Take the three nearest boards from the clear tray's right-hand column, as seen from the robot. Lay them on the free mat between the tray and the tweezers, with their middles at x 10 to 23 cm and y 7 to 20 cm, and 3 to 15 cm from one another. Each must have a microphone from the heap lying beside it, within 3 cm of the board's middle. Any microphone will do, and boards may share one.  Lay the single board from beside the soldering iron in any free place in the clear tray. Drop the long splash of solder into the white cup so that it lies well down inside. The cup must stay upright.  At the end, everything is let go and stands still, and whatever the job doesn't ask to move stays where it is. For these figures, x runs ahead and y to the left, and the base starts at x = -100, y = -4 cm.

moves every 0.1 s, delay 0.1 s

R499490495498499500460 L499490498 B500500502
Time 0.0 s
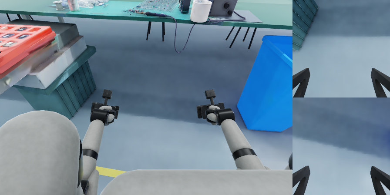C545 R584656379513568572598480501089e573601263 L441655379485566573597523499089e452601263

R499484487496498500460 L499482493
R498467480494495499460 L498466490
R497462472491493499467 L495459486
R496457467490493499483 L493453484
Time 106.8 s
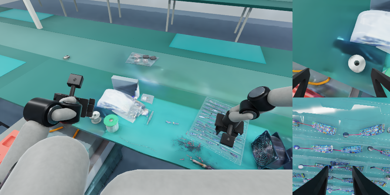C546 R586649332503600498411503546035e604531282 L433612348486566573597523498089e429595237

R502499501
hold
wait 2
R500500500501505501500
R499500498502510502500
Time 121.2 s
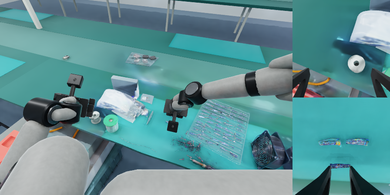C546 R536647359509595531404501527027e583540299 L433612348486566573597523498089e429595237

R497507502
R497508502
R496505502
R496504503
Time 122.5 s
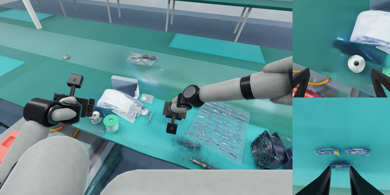C546 R535650359510595531404501526027e581543300 L433612348486566573597523498089e429595237

hold
hold
hold
hold
R499500500500500500514
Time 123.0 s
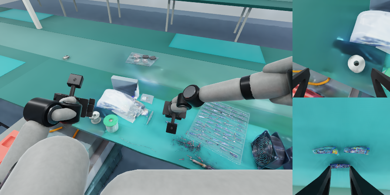C546 R535650359509595531404501526027e581543300 L433612348486566573597523498089e429595237

R499500500500500500509
R500500500500500500505
hold
hold
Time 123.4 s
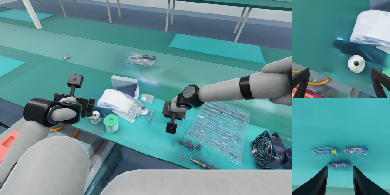C546 R535650359509595531403501526036e581543300 L433612348486566573597523498089e429595237

hold
R501493500
R501485500
R501485499499505501480
R502486501499510502480
R503490498499515502489
R504490495498517502500
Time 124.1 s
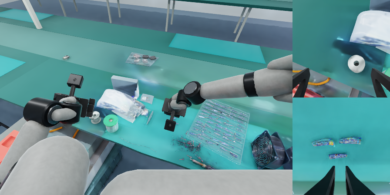C546 R535645359510595529407498537015e583541299 L433612348486566573597523498089e429595237

R503490492498518503500
R504490490498518504500
R506492487497518503500
R507493486497519503500
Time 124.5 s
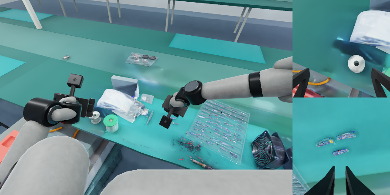C546 R536642356512596524419495559015e586540297 L433612348486566573597523498089e429595237

R507494485498519503500
R507495483498518503500
R506498482497518504500
R506499481497519504500
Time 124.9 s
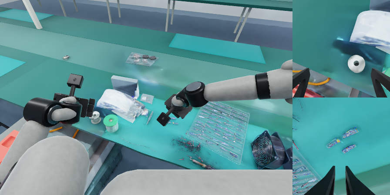C546 R538639352512597520437492578015e590540295 L433612348486566573597523498089e429595237

R507499481497519504500
R506500481497518504500
R506500483497518504500
R505500482497518504500
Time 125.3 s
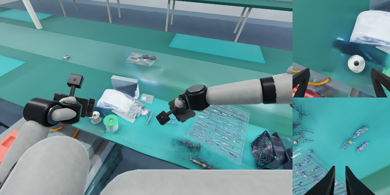C546 R541638345512598514460492591015e593542294 L433612348486566573597523498089e429595237

R505500482497518504500
R505501481497518504500
R505502482497518504500
R505502481497518504500
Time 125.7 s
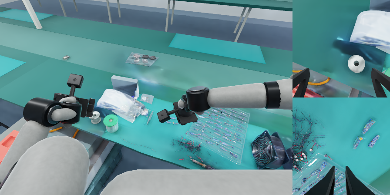C546 R542638339509599509485492599015e596546291 L433612348486566573597523498089e429595237

R505503481498518504500
R505504481497518504500
R505505481497518504500
R505505482497518503500
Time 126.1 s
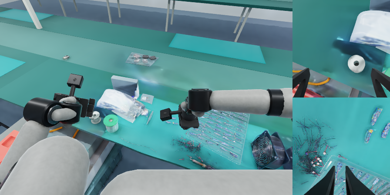C546 R544638335506600506508493599015e599551289 L433612348486566573597523498089e429595237

R503507483497518504500
R502509484496518504500
R502510487496516503500
R500511489497513503500
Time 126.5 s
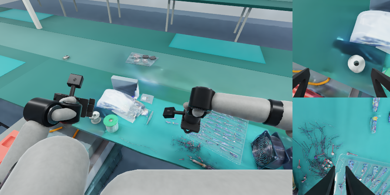C546 R546640331503600503534496594015e601561285 L433612348486566573597523498089e429595237

R498510492498506502500
R496509493
R496508496
R498506497
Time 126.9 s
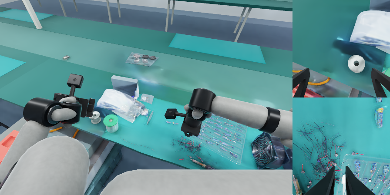C546 R546643329501600501542498591015e601568282 L433612348486566573597523498089e429595237

R498507496
R498507496
R498506497e500496502
R498504497e500495503
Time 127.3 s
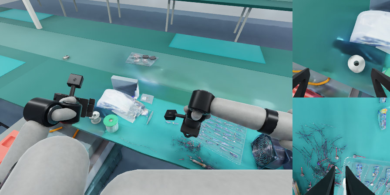C546 R546645329501600501542499591015e600568282 L433612348486566573597523498089e429595237

R498501497
R498497502
R498498501
hold
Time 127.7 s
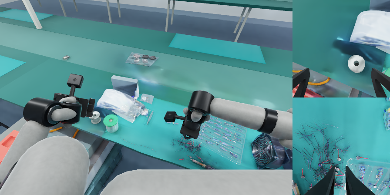C546 R546646328501600500542499591015e600568283 L433612348486566573597523498089e429595237

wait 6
R500503499
R499506498500500501500
R498508498
R500507498
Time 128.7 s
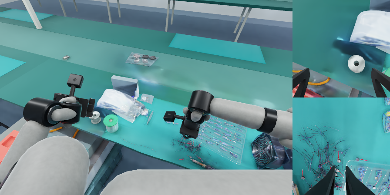C546 R545646328500600501541499591015e600568283 L433612348486566573597523498089e429595237

R501508499
R500508500e499498502
R501509500e498497503
R501506498
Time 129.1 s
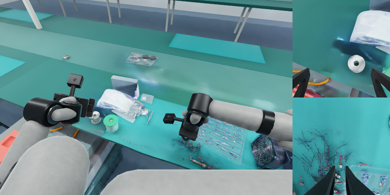C546 R545650327500600500542501591015e600569283 L433612348486566573597523498089e429595237

R500501504
R500503503
R501505502
R501505501
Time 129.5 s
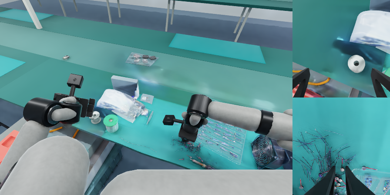C546 R545651327499600500542501591015e599568283 L433612348486566573597523498089e429595237

R501506500e499496503
R501506500e498495504
R500500500
R500500500500500500500
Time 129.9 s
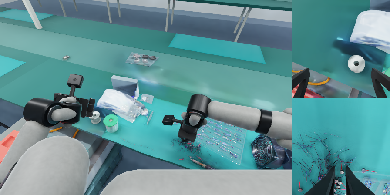C546 R544651328499600500541500591015e599568284 L433612348486566573597523498089e429595237

hold
hold
R500501499500500500491
R500502500500500500491
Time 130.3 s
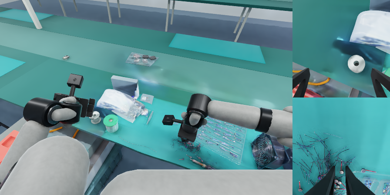C546 R544651328499600500541500591013e599567284 L433612348486566573597523498089e429595237

hold
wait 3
R500493500
R500486500
R498477507500499500500
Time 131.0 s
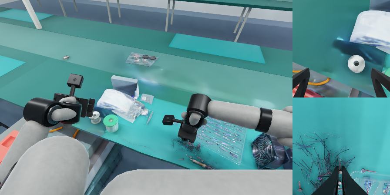C546 R544651328499600500541500591005e599566285 L433612348486566573597523498089e429595237

R496470515500497500500
R492475527501496499500
R486484532501496499500e479474525
R485490532501496499500e476477523
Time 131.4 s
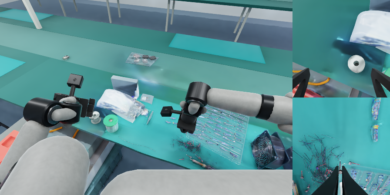C546 R541642334499600500537500593005e596559289 L433612348486566573597523498089e429595237

R484492533501496500500
R483496535501496500500
R486500531500496499500
R490499518
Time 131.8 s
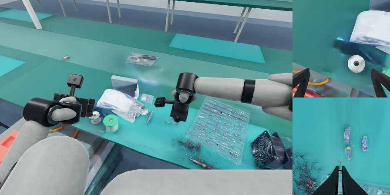C546 R536641347500600500533500594005e587553297 L433612348486566573597523498089e429595237

R491503513
R494510510500498500500
R495512510
R495510506
